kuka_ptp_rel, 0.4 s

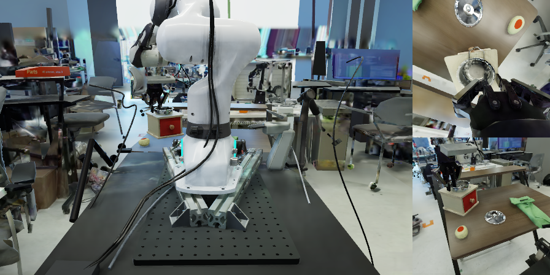R joints 16 59 10 -64 -11 125 0, 724 297 133, 4 2 -100, -45 89 0, 26. Camera -781 -27 413, 96 4 -27, 4 -100 0

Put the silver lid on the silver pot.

PTP_REL {A1 -1.43, A2 -7.37, A3 0.80, A4 -6.63, A5 0.26, A6 -0.84, A7 0.00}
GRIP(25.8)
